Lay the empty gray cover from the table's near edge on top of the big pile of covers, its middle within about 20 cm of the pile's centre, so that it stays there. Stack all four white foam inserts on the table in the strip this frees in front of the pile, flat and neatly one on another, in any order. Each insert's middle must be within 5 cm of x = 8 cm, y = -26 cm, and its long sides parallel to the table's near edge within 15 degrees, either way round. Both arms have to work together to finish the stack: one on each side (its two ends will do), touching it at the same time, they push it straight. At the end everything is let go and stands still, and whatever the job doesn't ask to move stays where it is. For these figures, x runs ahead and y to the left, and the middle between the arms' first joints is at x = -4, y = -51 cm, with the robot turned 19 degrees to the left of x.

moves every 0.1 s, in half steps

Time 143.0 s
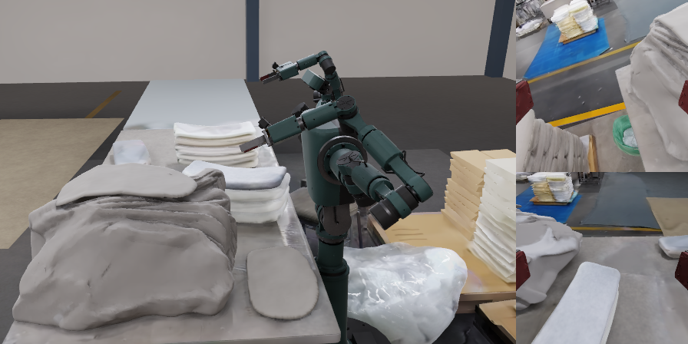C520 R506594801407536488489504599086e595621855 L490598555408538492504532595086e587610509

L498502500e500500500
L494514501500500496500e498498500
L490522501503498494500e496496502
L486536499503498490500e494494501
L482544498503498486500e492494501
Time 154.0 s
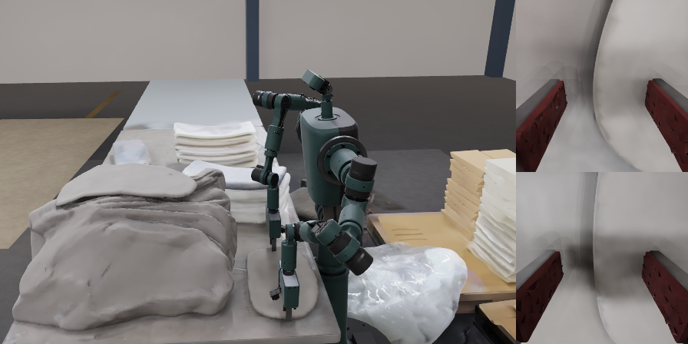C520 R515740687501600501507501400046e518600714 L523740576499600501490499600046e546639512

R500506500e488506503 L502506500
R500506500e488506503 L502506500
L500504500
hold
Le506510499
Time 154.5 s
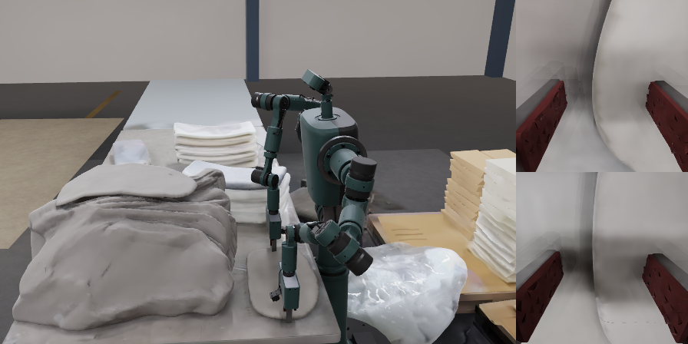C520 R515741687501600501507501400046e517601714 L523741576499600501490499600045e545640512

Le506510499
hold
hold
R500500500500498502460 L500500500500498500460
R500500500500498500460 L500500500500498500460
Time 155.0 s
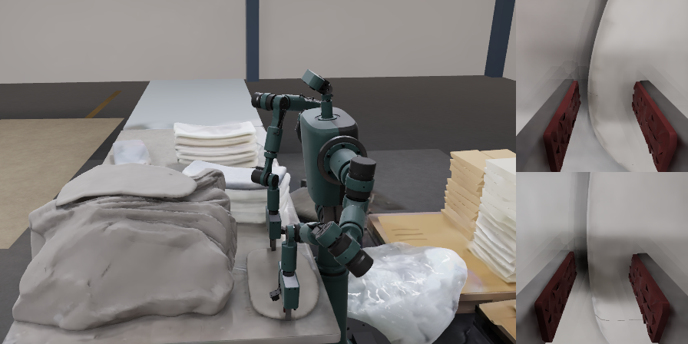C520 R515741687500600500508500400021e517601714 L523741577499600501490499600021e546641512

R500500500500500500470 L500500500500500500470
R500500500500500500488 L500500500500500500488
R500500500500500500491 L500500500500500500490
R500500500500500500491 L500500500500500500490
R500500500500500500491 L500500500500500500490
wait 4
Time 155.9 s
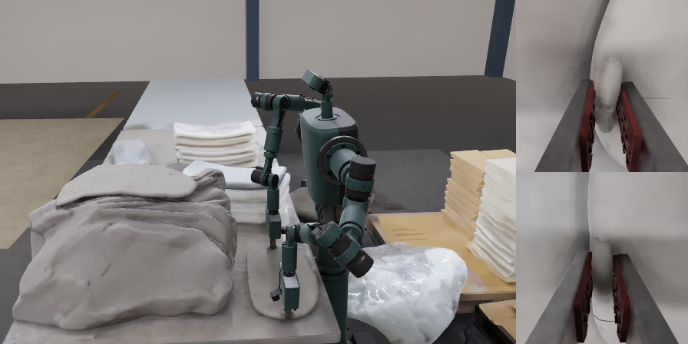C520 R515741687500600500508500400009e517600714 L523741577499600501491499600011e546641512

R500488500 L498488500
R498476500 L498476502
R498472500 L496474502
R496472498 L496474500
R496472498 L496472500
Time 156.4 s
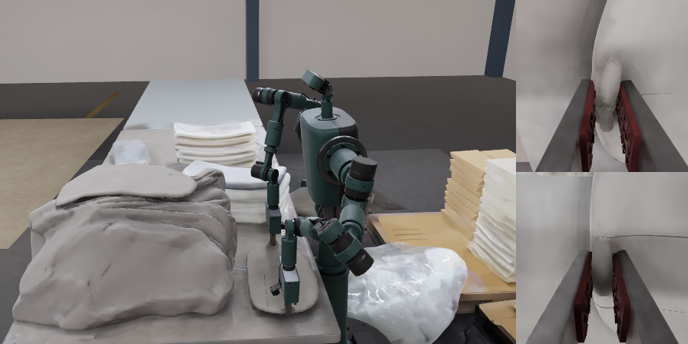C520 R515735686501600500508500400009e518596716 L523735577500600501491499600011e547638511

R498472500 L494472501
R498472500 L494474501
R498478500500502500492 L496478500
R496478500 L496478500
R498474500 L496474500500502502490
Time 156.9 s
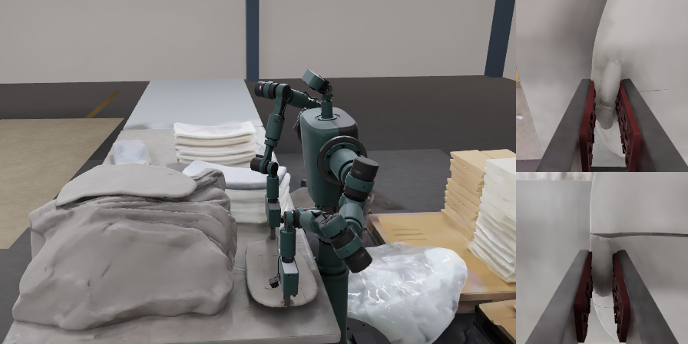C520 R514728686501600500507500400009e520590718 L522729577500600501491499600011e547635511

R498472500 L496472502
R496472500 L496474502
R496472500 L494474501
R498472500 L494472499
R498472500500502502492 L496472500e506496499
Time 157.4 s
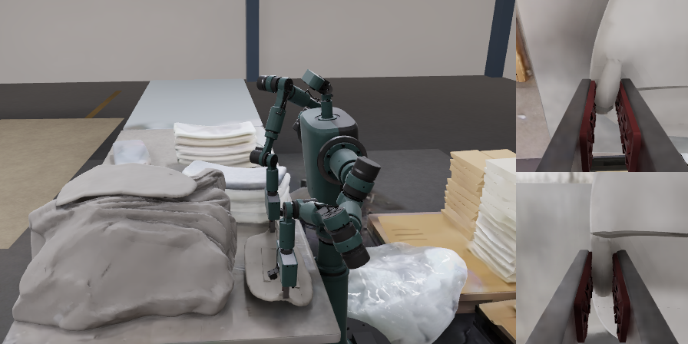C520 R513720686500600500507500400009e522584721 L521721577499600501491499600010e548631511

R496478500 L496478502e504498500
R496478500 L498480504
R498474502 L496476502
R496472502 L494474501500502502490
R496474502 L494472501
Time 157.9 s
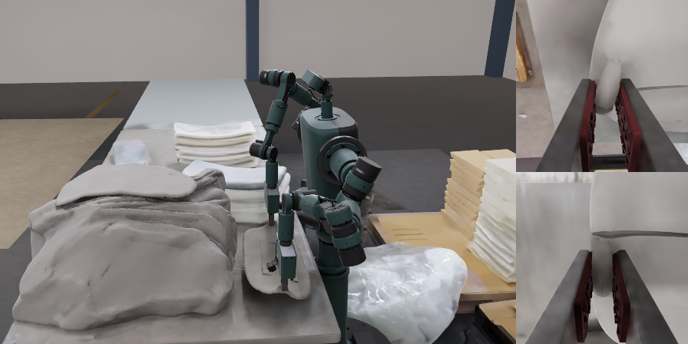C520 R513714686500600500506500400009e525579724 L520715577499600501491499600010e549628511

R496474502 L494472501
R496472502 L494474503
R494472501500500502492 L494474503
R496478502 L496478502500502502490e502496500
R496478502 L496478502e502500500
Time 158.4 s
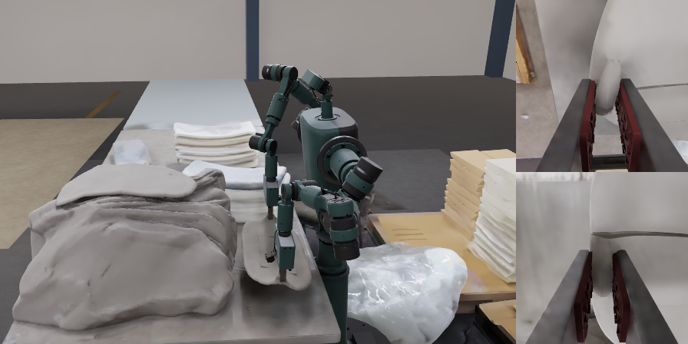C520 R512707687499600500506500400009e527575727 L519708578497600501491498600010e549624511

R494474503500500502492 L496476504
R494474503 L494474503
R494474503 L494474503500502504490
R494472503500500502492 L494474503
R494472503 L494472501
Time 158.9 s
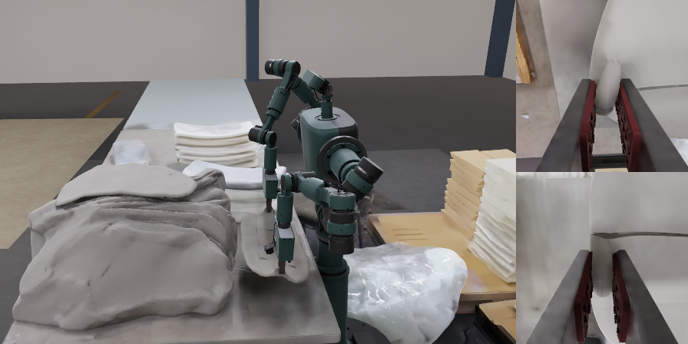C520 R510699688498600500506500400009e530571731 L518701579496600501492498600010e549621512

R494474503 L494472503
R496478504500500502492 L494478503
R496478504 L496480502500502502490
R494474503500500502492 L494476503e500494502
R494474503 L494474503500500502490
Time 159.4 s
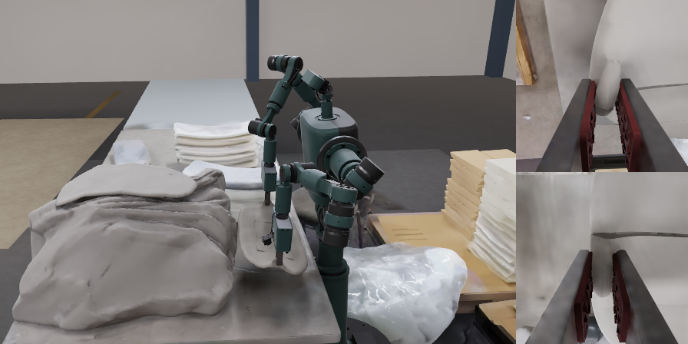C520 R509693688496600500506500400009e532567734 L516695580495600501492498600010e549617513

R494474503500500502492 L496474504
R494472503 L494474503500500504490
R494472503500500504492 L494474503
R493474505 L494474503
R496478504 L494478503
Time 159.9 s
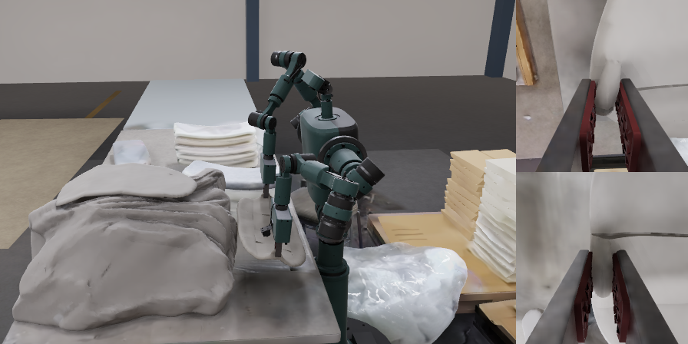C520 R507686690494600500506500400009e536563738 L515688581494600501492498600010e549613514

R496478504 L494478503498502502490
R494474503 L494474503
R494474503500500502492 L494474503500500502490e500492502
R494474503 L494474503e502494502
R494472503500500504492 L496474504500502502490
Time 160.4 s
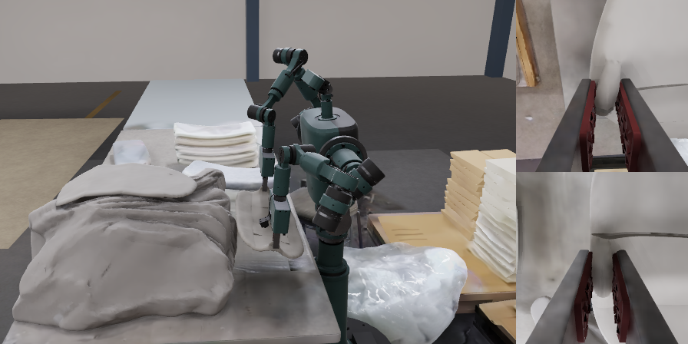C520 R506679691493600500506500400009e538561741 L513681582492600501492499600010e548609515

R494474503 L494474503
R494474503 L494474503500500502490
R496478504 L496478504
R494478503500500502492 L496478504500500502490
R494474503 L494476503
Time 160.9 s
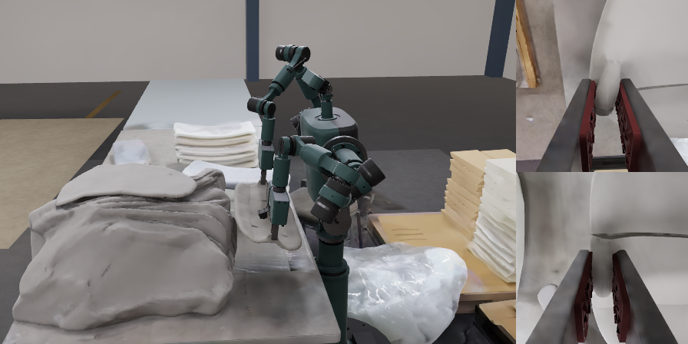C520 R504672692491600500506500400009e540559745 L512675583491600501492498600010e548605517

R493474505 L494474503500502502490
R491474505500500502492 L494474503
R492472503 L494474503500500504490
R494474503500500504492 L494474503
R494474503 L494474503
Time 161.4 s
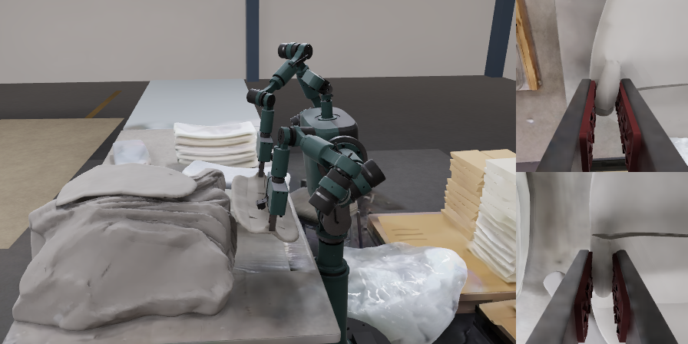C520 R502665693489599499507500400009e543557748 L510668584489599501492498600010e549601518

R494478503 L496480502
R491478505 L494480501500500502490
R489476505500500502492 L489476505
R487476505 L489474505500502502490
R487476505500500502492 L492476503498502504490
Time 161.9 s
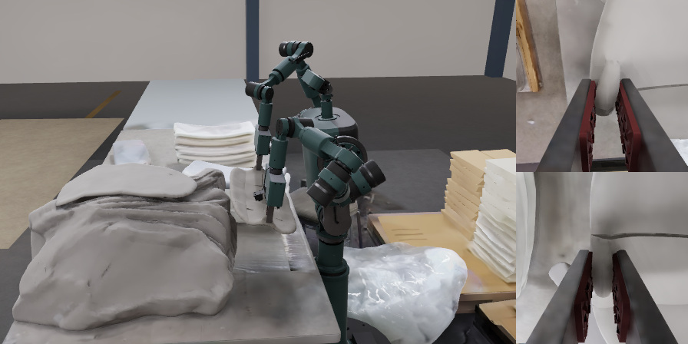C520 R500659694488599499507500400009e544555751 L508662585487599501493498600010e549597520

R489476505 L492476503
R489476505500502504492 L489474505
R487476505 L489476505500500502490
R489480505 L492480503
R487480505 L490480503
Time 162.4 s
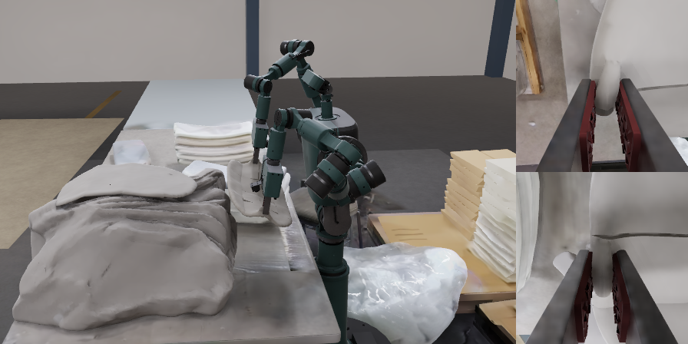C520 R497653695486599499506500400009e545554753 L505655586485599500492498600010e548593522

R483480506500500502492 L487480505500500502490
R481480506 L485480505
R481480506502500502492 L485478505500502502490
R481480506 L485478505
R483480506500500504492 L485478505500500502490
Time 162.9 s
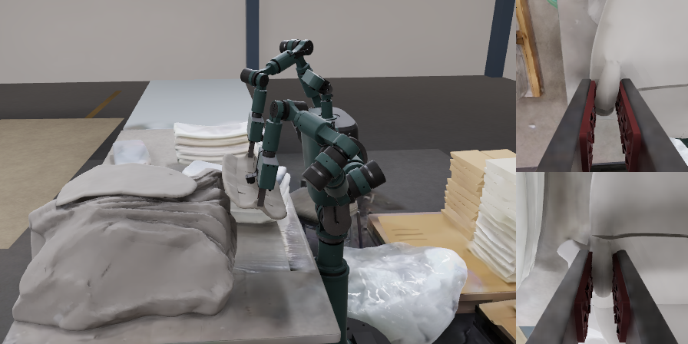C520 R492647696484599499507500400009e544554755 L501649588483599501492498600010e547590525

R483478506 L485478505
R485482505 L490482503500500502490
R483486504 L488484503
R479486506500502502492 L481484504498502502490
R477486508 L481484506
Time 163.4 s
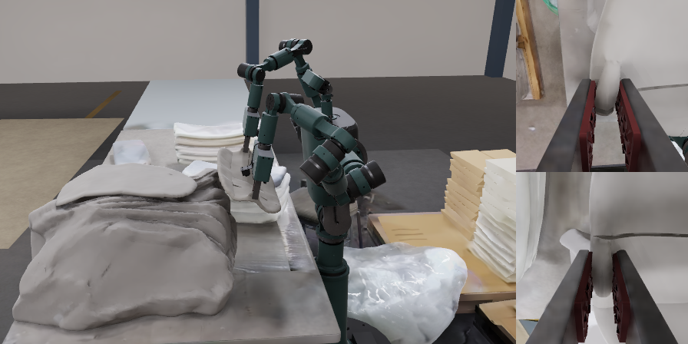C520 R487643698482598499507500400009e543553756 L497644589482598501492498600010e546587528

R477486508500500502492 L481482506500500502490
R477484508 L481482504500500504490
R477484508500502504492 L481482504
R475486506 L481482504
R481488504 L485486505
